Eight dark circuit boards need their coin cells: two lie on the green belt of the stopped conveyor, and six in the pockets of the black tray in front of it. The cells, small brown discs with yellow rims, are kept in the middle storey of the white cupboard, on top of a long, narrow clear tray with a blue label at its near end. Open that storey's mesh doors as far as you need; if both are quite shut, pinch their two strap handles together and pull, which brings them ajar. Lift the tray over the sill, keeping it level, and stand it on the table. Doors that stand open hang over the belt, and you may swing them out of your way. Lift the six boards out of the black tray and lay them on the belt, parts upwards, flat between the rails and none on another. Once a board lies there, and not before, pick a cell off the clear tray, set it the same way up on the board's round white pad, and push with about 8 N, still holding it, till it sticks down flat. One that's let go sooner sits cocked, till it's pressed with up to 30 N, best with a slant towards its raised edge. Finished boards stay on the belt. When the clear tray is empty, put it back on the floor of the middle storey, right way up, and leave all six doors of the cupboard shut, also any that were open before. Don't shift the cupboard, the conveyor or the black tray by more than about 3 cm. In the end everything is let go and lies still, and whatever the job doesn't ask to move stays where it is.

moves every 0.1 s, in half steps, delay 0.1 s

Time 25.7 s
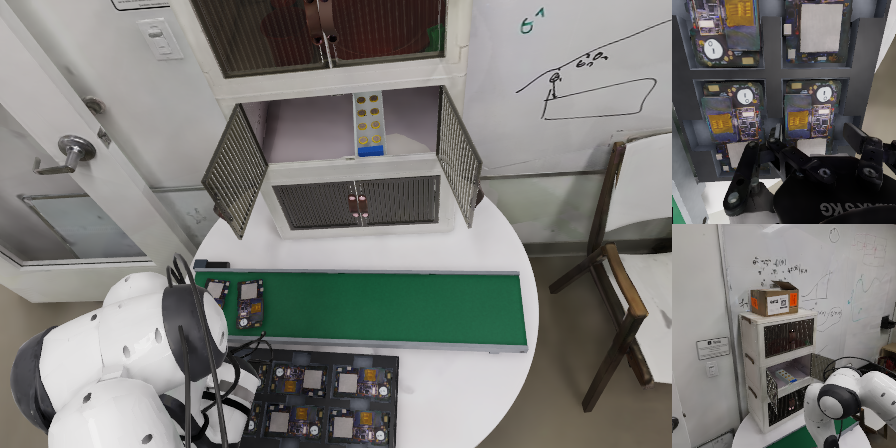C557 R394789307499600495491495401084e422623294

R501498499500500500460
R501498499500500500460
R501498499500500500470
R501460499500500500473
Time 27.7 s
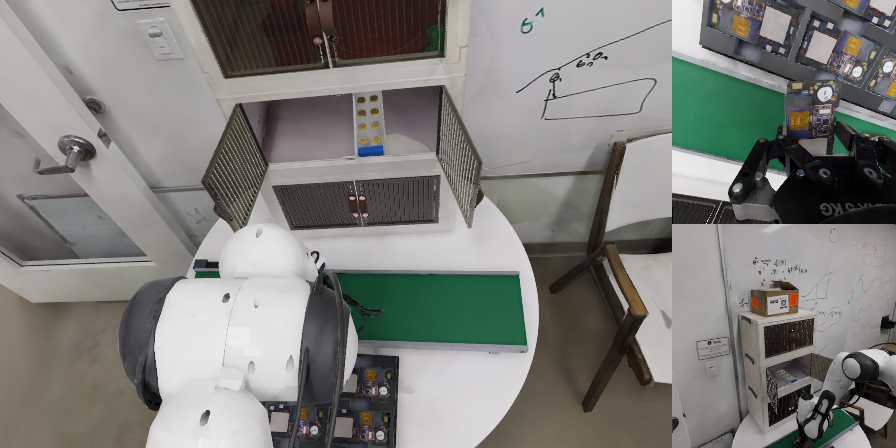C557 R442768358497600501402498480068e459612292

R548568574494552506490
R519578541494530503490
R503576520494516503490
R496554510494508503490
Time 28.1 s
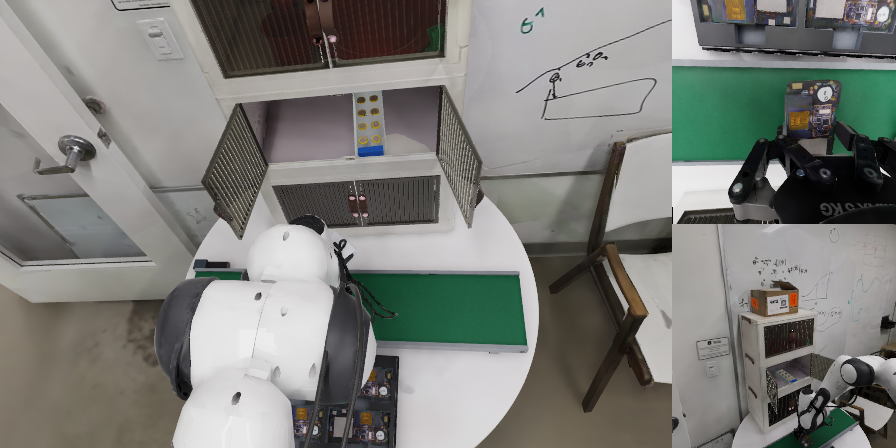C557 R451773368496600502400496505068e462620295

R496532510496506501490
R499514510
R499506510
R497506506
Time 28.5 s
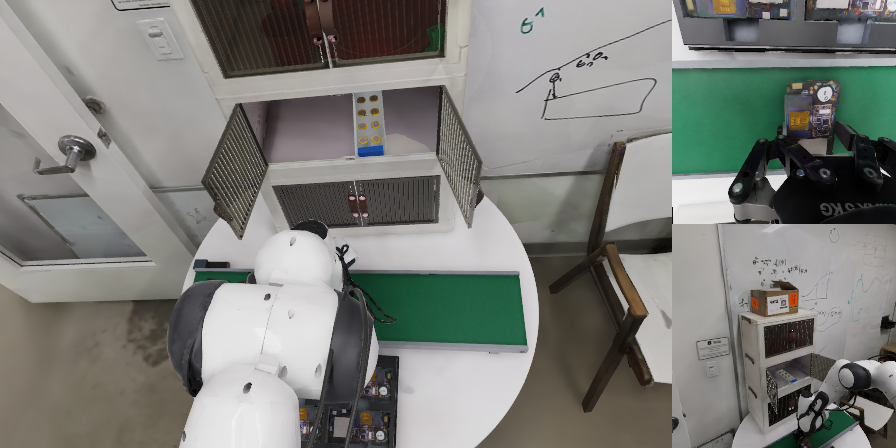C557 R450778369496600502400496508068e462625296

R499506501
R500508500
R500508500
R501506499
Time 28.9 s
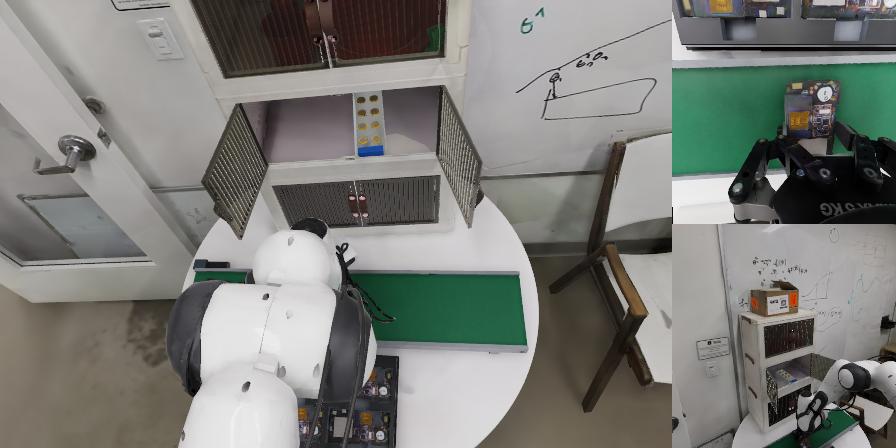C557 R450778370496600501401496509068e462625296

hold
hold
hold
hold
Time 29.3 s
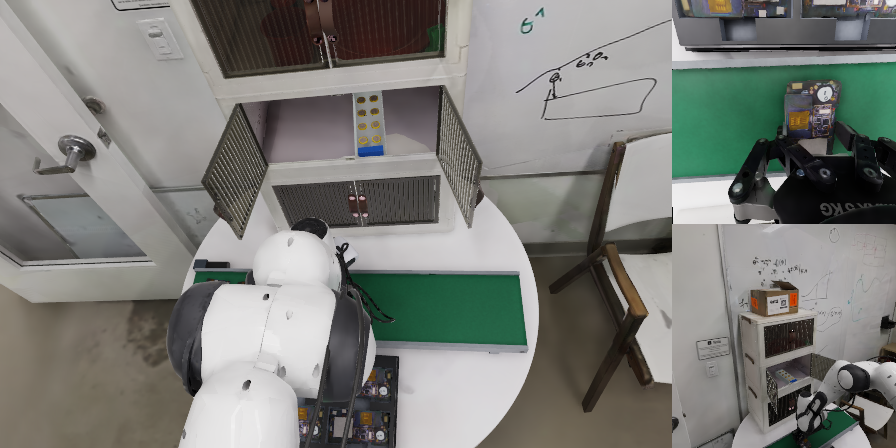C557 R450779370496600500401496510068e462626297

hold
R500506500
R499514501
R500524503
R499530504
R499526504
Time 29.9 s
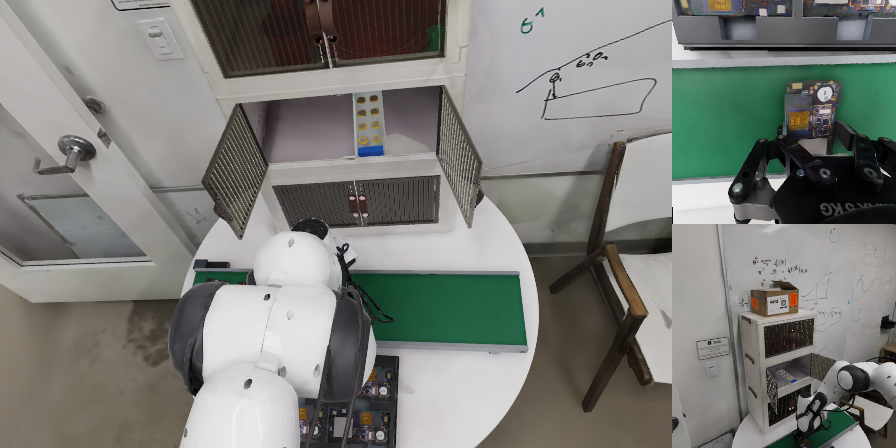C557 R450780370496600500401496509068e462627297

R499518504
R499508504500500500514
R499504504501500501507
R500504503500500500507
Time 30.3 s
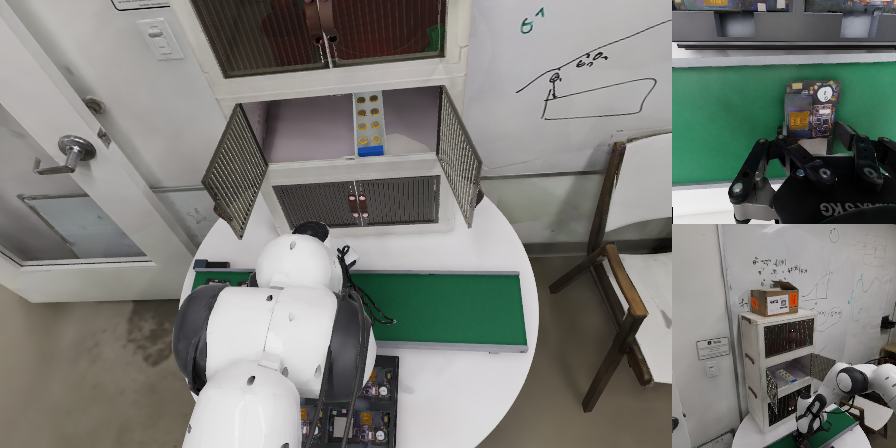C557 R450783370496600500401496509071e462629297

hold
hold
hold
hold
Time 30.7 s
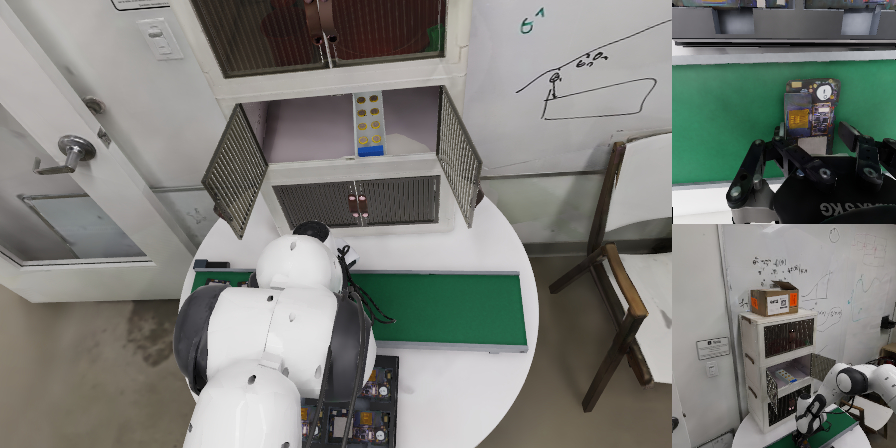C557 R450783370496600500401496509074e462629297

hold
R498464493500498500500
R498430490501496501500
R490422465504478504500
R481420434507462507500
R470438396510444510500
R465456372514430514500
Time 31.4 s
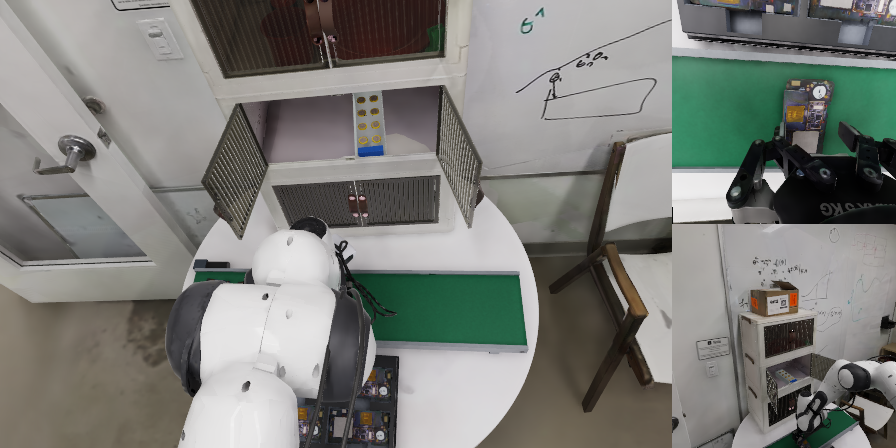C557 R449777369495600501400495498074e463624296

R461470354517420514509
R456474347520414517509
R451472347522410518500
R448466350520408519500
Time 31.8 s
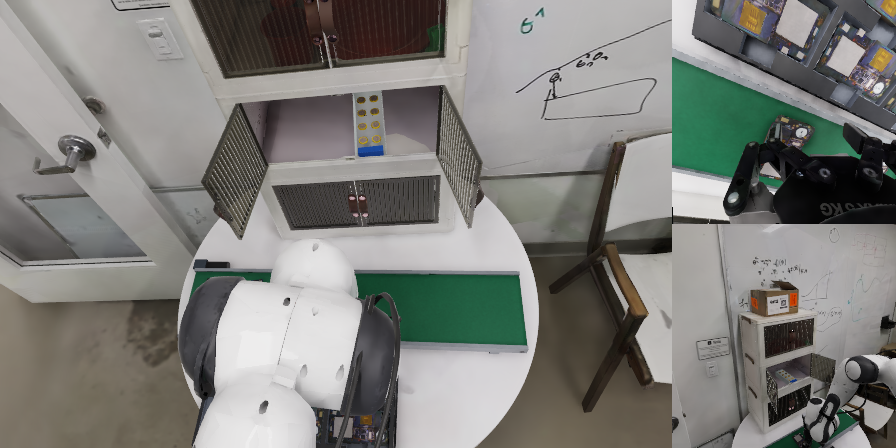C557 R445778350488599504409491459084e469619292

R445462352520408519500
R445460358523408519500
R444460359523408519500
R444462359523408519500
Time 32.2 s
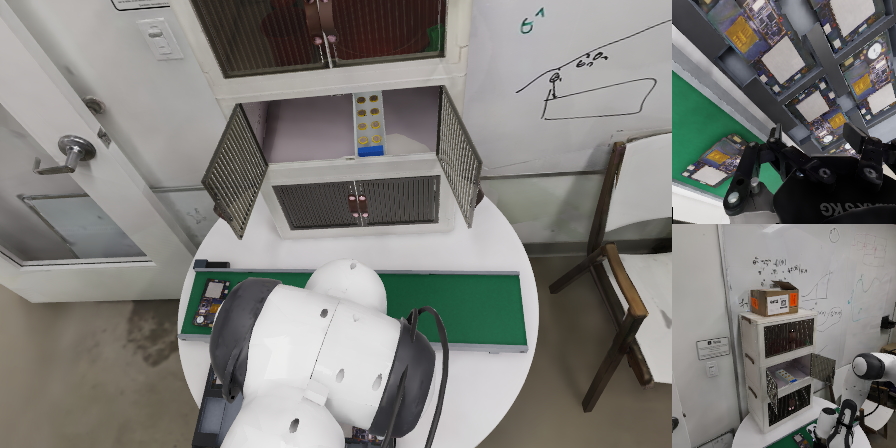C557 R439779330478597503439489422084e477618289

R447472362523410519500
R448480366523414519500
R456504405519438518500
R462526438513460515500
